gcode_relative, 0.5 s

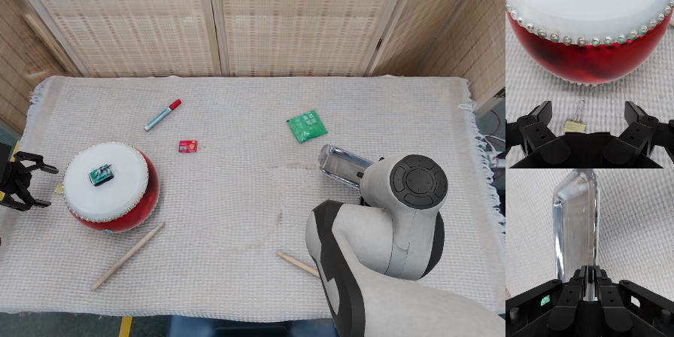R 469 -253 184, 32 -13 -94, -87 36 -34, 9. L 469 548 70, 4 -57 -82, -100 -9 1, 85. Camera 210 -13 871, 39 3 -92, 6 -100 -1

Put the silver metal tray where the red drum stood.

T1 G91 G1 X-11.7 Y68.2 Z4.9 A0.1 B-0.3 C6.3 S0.0
